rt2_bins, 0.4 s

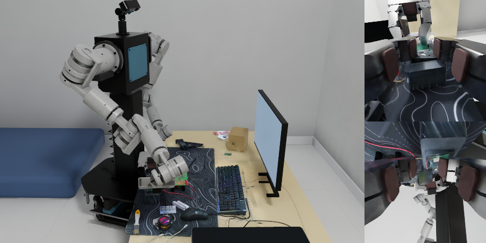R 305 -294 66, -35 75 -57, -91 -41 3, 52. L 249 -251 65, 36 -93 -7, -93 -35 -13, 44. Camera 940 -1678 962, -32 88 -34, 94 34 0

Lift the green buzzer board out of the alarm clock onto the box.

0 130 125 128 128 128 128 125 128 128 128 128 128 128 146
